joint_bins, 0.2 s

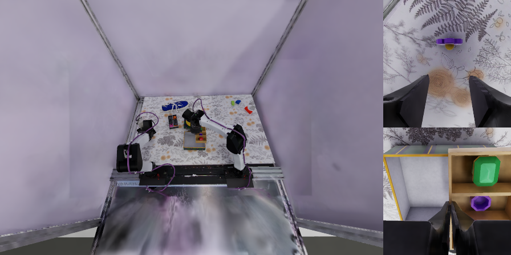R joints 50 114 101 -66 14 49, 274 -4 118, 31 -1 -95, -1 -100 1, 3. L joints 4 80 35 -7 -26 -29, 306 387 46, 53 48 -70, 67 -75 -1, 49. Camera -169 10 958, 50 2 -86, 0 -100 -2

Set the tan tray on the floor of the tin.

136 130 122 133 128 135 0 121 127 112 157 117 133 151
